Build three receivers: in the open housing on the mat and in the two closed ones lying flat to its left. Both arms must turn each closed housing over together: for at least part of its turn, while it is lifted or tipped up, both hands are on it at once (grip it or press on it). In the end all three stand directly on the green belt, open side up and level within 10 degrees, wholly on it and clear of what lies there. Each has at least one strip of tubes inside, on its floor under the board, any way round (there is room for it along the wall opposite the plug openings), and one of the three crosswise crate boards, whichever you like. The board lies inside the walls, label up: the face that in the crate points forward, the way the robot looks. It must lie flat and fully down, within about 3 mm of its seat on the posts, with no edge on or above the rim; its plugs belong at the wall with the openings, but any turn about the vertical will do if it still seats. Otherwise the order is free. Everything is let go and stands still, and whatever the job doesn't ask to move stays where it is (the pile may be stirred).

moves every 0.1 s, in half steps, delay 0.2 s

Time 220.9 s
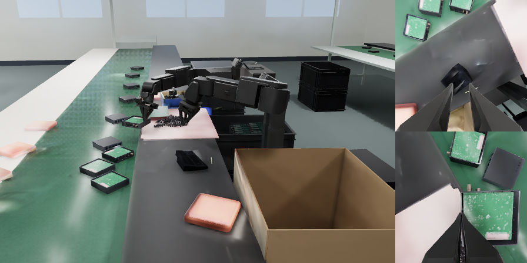C520 R429645685484593466409499541002e481592766 L485619600468594514541501591031e568570553

R438502560500520500499
R440502556500518500499
R439506558500520500499
R438508560500520500499
R445510554501516498499
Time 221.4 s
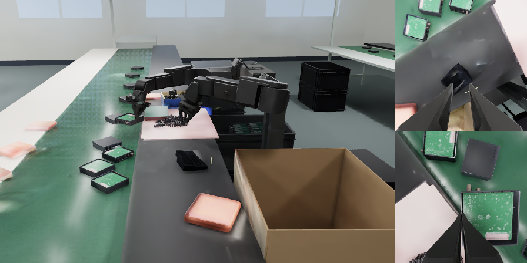C520 R416646697479592468415499553002e482592767 L485619600468594514541501591031e568570553

R448528547501516498499
R452544540500516500499
R471546522503510499499
R492564508505504498499
R500570500
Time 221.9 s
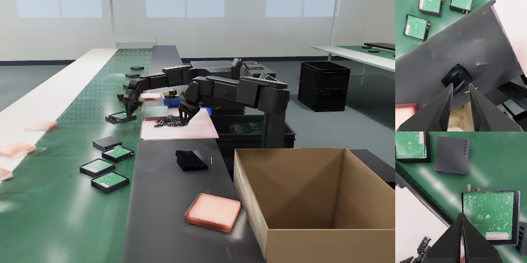C520 R405649709475592469422500563002e481593765 L485619600468594514541501591031e568570553

R504572500506498496499
R504566500506500496499
R502552501505500498499
R504546502505500498499
R502540501507500499499
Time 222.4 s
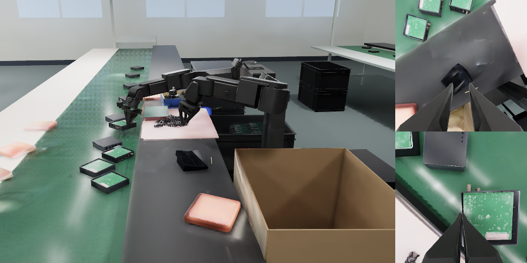C520 R404660709475592468422501563002e481597763 L485619600468594514541501591031e568570553

R503534499507498499499
R505534498505498498499
R504536500
R504538502505500498499
R504538500507500499499
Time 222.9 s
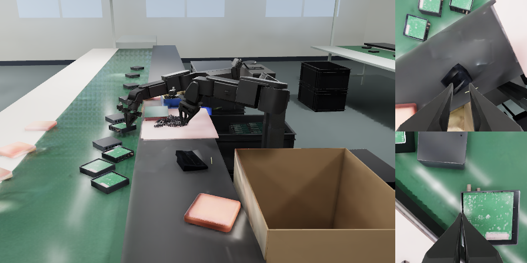C520 R404663709475591468423501563002e481599761 L485619600468594514541501591031e568570553

R505534498507498499499
R506528496505498498499
R505522498
R504520500
R504520500
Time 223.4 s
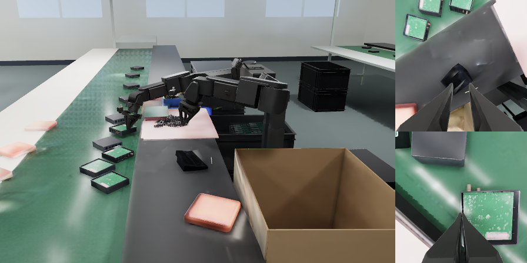C520 R404666709475592469423501564002e481600761 L485619600468594514541501591031e568570553

R504520500
R505516498
R503510497
hold
hold
